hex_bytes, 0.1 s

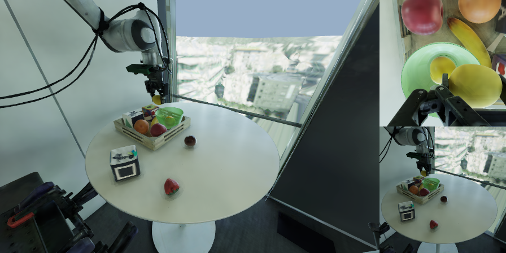R -155 223 642, 4 100 0, -82 3 57, 63. Camera 377, 2 50 87, 100 -3 0

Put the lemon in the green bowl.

76E7B9804800800800C07
